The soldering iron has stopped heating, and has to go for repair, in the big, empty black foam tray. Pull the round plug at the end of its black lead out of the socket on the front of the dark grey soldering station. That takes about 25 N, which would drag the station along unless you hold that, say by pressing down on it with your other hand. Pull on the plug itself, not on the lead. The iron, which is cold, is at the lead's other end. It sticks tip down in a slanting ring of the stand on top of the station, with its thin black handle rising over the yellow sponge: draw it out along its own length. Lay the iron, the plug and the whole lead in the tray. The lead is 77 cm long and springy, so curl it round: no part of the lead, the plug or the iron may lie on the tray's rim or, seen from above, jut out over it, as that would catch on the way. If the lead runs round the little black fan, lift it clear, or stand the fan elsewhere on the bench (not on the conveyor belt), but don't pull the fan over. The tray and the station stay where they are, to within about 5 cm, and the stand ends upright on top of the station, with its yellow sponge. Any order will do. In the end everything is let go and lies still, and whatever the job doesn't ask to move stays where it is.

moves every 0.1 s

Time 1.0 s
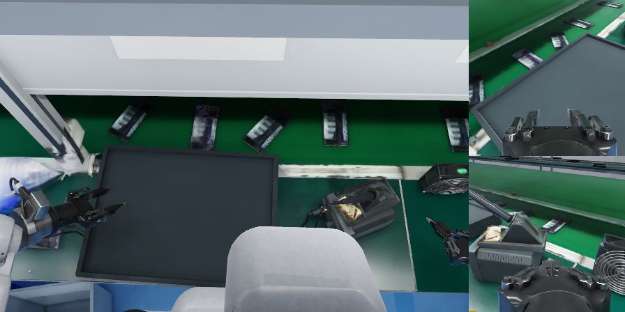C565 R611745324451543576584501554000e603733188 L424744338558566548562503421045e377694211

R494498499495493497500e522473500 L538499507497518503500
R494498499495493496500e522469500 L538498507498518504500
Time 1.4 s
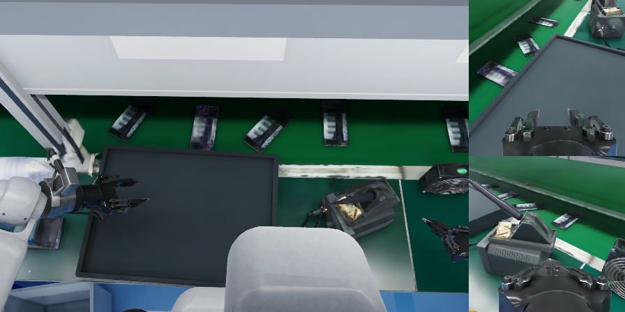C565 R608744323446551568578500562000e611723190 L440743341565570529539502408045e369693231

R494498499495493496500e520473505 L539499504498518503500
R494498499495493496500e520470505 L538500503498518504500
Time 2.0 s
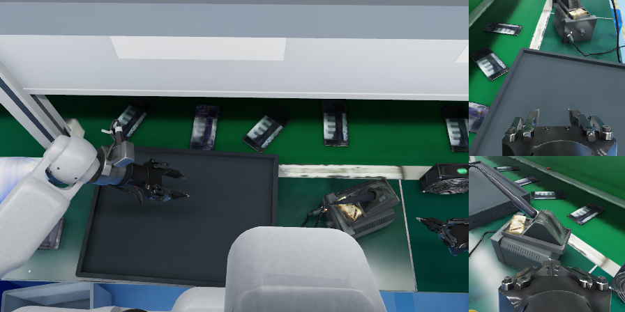C565 R604743323442560554569501573000e621711195 L465743343566574508515497401045e366693260

R493501499495493496500 L556500491497501501500
R493501500495493496500 L556501489497502500500
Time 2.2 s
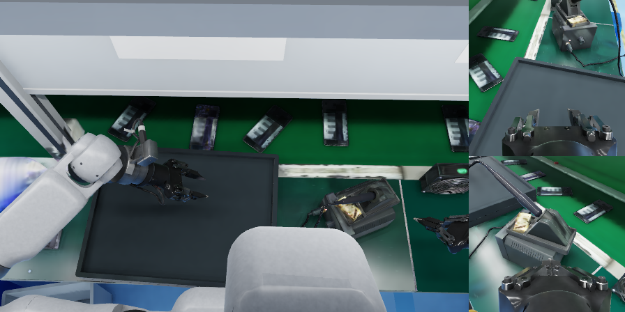C565 R602743323440564548564501577000e624706198 L479743342567574506515494401045e368690271

R491501501496493495500 L554503489497502501500
R490502501497493495500e512479512 L552504489497501502500
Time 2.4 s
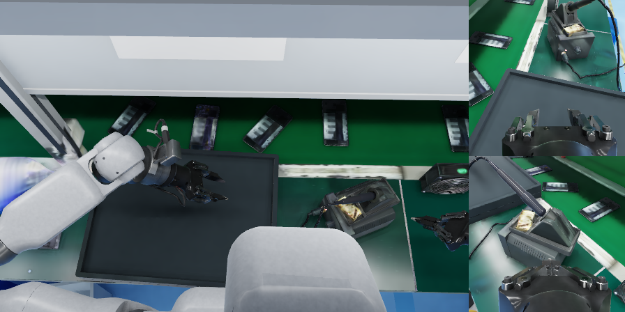C565 R600743323441568544560501580000e627703201 L491743341567574504515492401045e371684280

R489503502497492495500e512476512 L550504489498501502500
R489505501496492495500 L552504488497502502500
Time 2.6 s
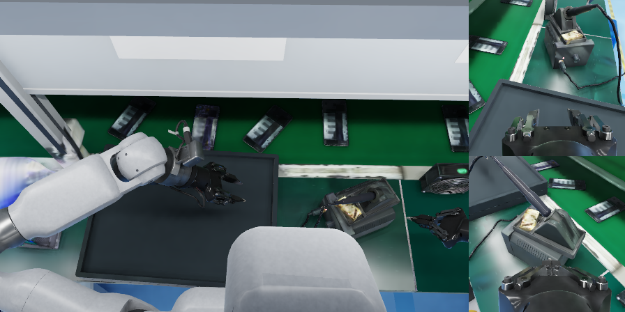C565 R598744324441571539555501583000e629699204 L502743339566575502515490402045e376677290

R488505502496492495500 L553506488496502502500e535471548
R488505502497493495500 L552508490497501501500
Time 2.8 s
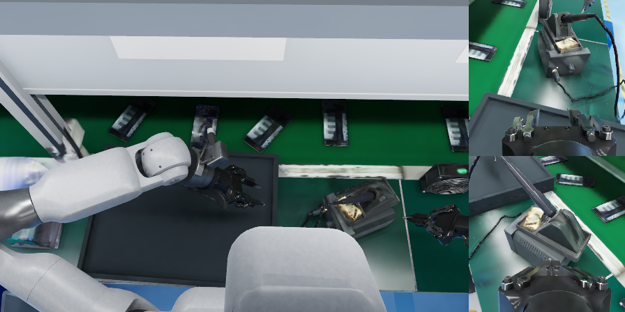C565 R596745324442574534551501586000e631697207 L514744337566575500514487402045e383672300

R488505502497493495500e510484516 L549516493498497501500
R489506502496492495500e511483518 L549522492497493500500e544483540
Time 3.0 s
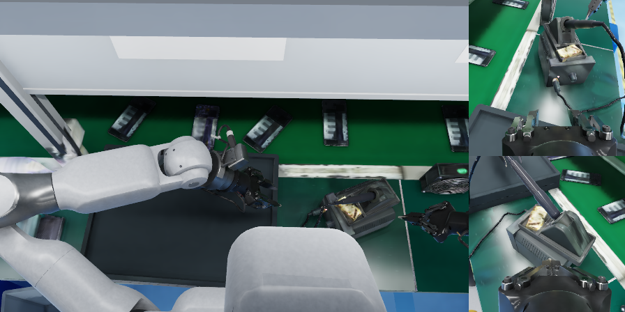C565 R593746324443577529546501589000e633695210 L524748337566575502519486403045e391669309

R489506502496493495500 L544526490497493500500e545482535
R490505502497494495500 L535529492498493502500
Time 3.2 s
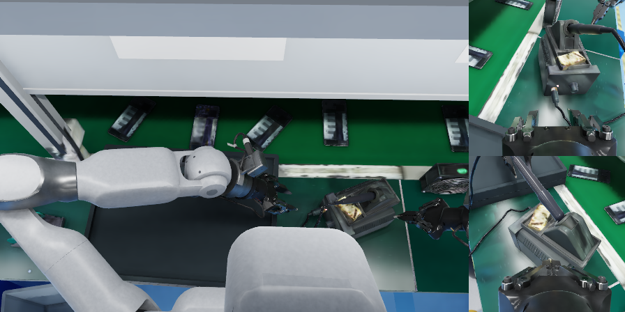C565 R592747325445580525542501591000e635693214 L533753336566575505525484404045e399666316

R492504501498494496500 L528524494498494501500
R493503501498495498500 L524521493498495500500
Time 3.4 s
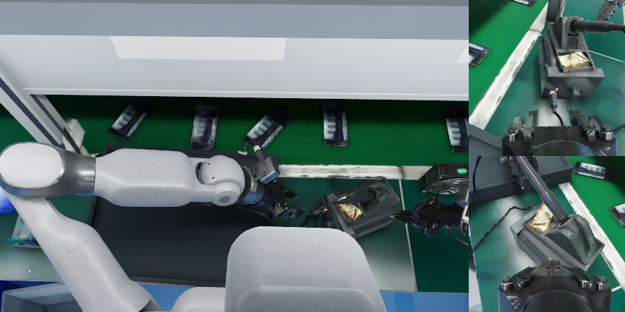C565 R590748325446581522539501592000e636693216 L537756335566575506528483405045e404667321

R496502501499497499500 L516513497499496500500e524492512
R498501501 L510508496e519488506
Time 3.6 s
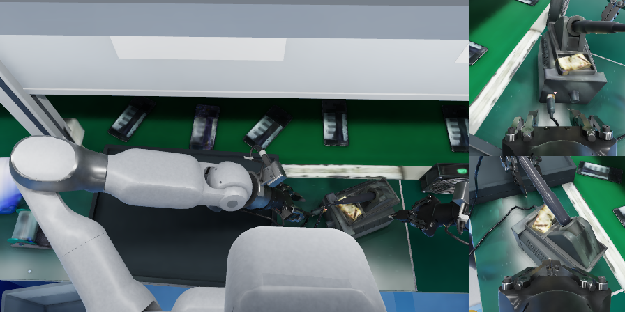C565 R589748325446581520537502593000e637693218 L542759335566575507531482407045e410666324

L503504501
L501502501
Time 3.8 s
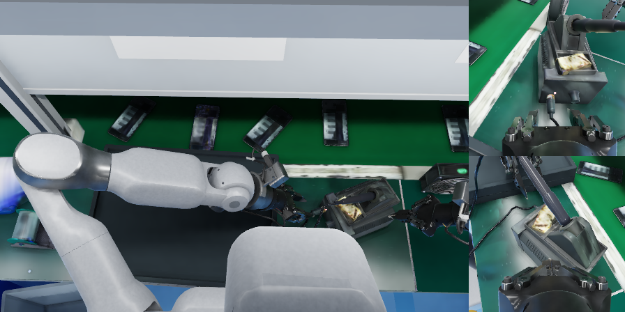C565 R589748325446581520537502593000e637693218 L542760335566575507531482407045e411665325

hold
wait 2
R498503501
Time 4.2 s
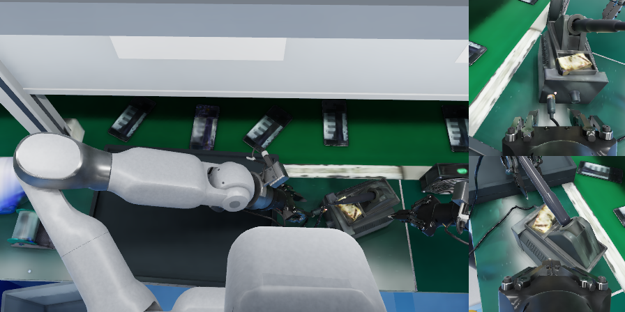C565 R589748326446582520537501593000e637693219 L542760335566575508531482407045e411665325

R496504502
R492508503
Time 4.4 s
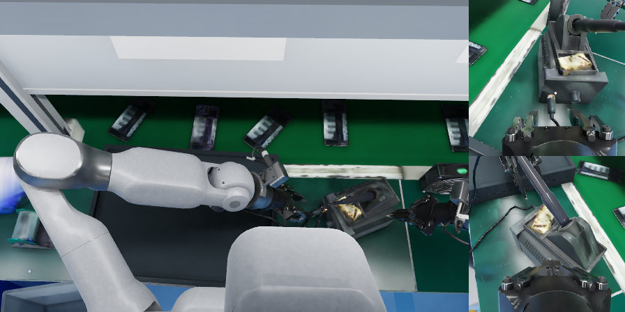C565 R588749326446582521537501593000e637693219 L542760335566575508531482407045e411665325

R489512504
R488512503
